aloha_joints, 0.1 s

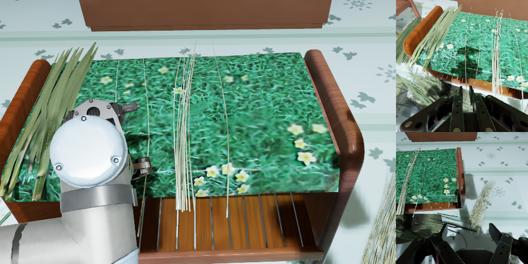R joints -72 -54 -111 -78 82 16, 378 -293 244, 48 1 -88, 0 -100 -1, 88. L joints -79 -59 -130 -46 94 -6, 416 208 124, 54 19 -82, 32 -95 -1, 18. Camera -15 8 662, 71 7 -70, 6 -100 -5
[-1.373, -1.024, -2.276, -0.810, 1.645, -0.102, 0.20, -1.251, -0.950, -1.933, -1.357, 1.430, 0.281, 1.00]

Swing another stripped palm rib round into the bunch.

[-1.371, -1.176, -2.310, -0.623, 1.643, -0.100, 0.20, -1.251, -0.950, -1.933, -1.357, 1.430, 0.281, 1.00]
